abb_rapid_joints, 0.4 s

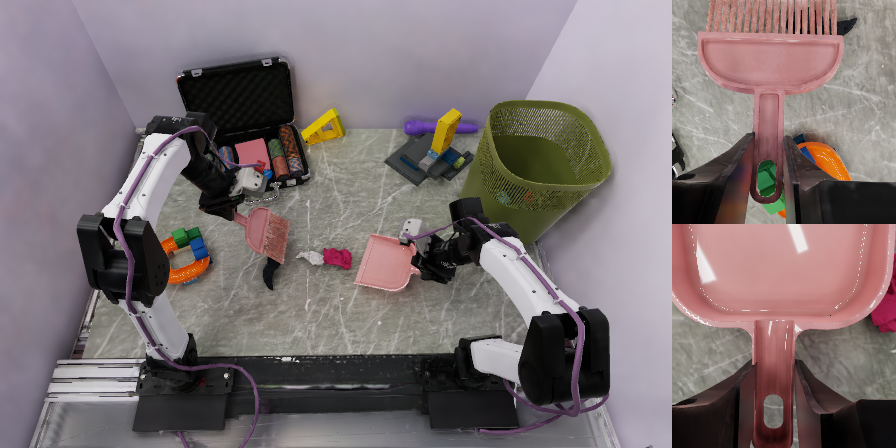R joints 7 69 42 -46 -28 -60, 217 -225 88, 21 50 -84, 94 -34 3, 26. L joints -7 103 96 -83 29 88, 321 213 180, -6 -49 -87, -100 10 1, 21. Camera -180 9 947, 52 -3 -85, -2 -100 3
T_ROB_R: MoveAbsJ [6.7,69.0,42.2,-46.2,-27.7,-59.8], vmax, fine, tool0;
T_ROB_R: g_MoveTo 26.3;
T_ROB_L: MoveAbsJ [-6.8,103.0,96.3,-83.4,29.3,88.3], vmax, fine, tool0;
T_ROB_L: g_MoveTo 21.1;

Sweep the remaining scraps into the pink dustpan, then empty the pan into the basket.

T_ROB_R: MoveAbsJ [6.6,69.3,40.2,-45.2,-28.0,-60.5], vmax, fine, tool0;
T_ROB_R: g_MoveTo 0.0;
T_ROB_L: g_MoveTo 0.0;
